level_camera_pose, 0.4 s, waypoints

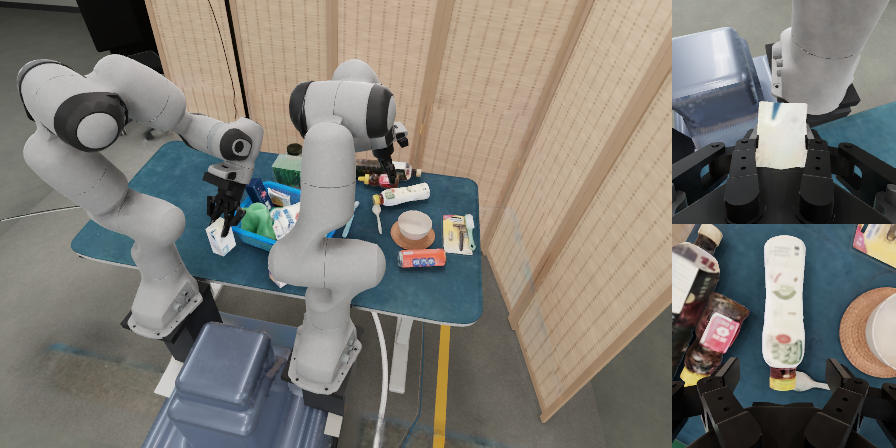R 187 879 1133, 25 97 6, 26 -1 -96, 76. L -351 842 824, -33 76 -56, -86 0 51, 33. Camera 1022, 0 71 71, 100 0 0
R547720533525597506526499404076 L412710456467576444414500551033

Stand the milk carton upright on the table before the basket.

R547720533525597506527499404076 L401728457465576445415500553000
